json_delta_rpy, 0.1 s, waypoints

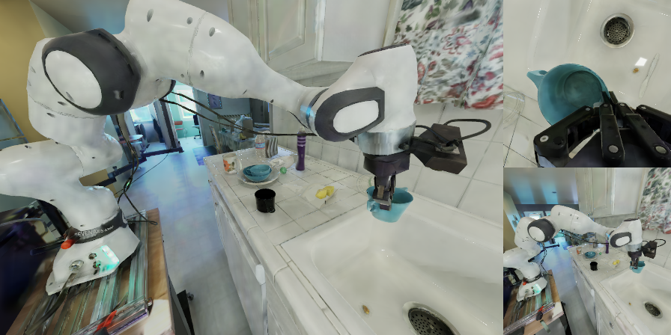R 664 -483 321, 29 -9 -95, -93 -27 -26, 4. Camera 215 -601 585, 46 80 -38, 85 -52 -7

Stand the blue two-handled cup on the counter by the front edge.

{"arm": {"position": {"x": -24.6, "y": 62.0, "z": 33.5}, "rotation": {"roll": 1.4, "pitch": 2.5, "yaw": -3.1}, "grip": 0.00}}
